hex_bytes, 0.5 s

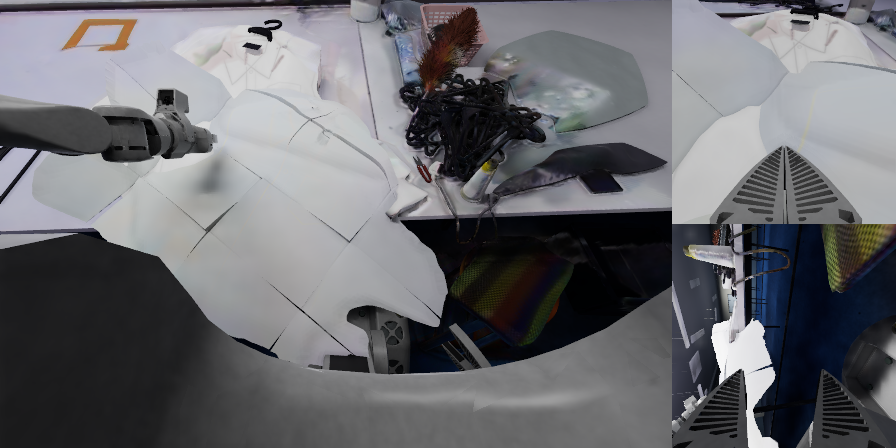R 281 721 89, -42 28 87, 12 96 -25, 94. L -349 539 588, -1 70 71, 100 0 1, 0. Base. Head 0 60. Camera 653, 0 87 50, 100 1 0

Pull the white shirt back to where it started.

7E57F48767FF81181732D800800800800800800FFF800800800800800
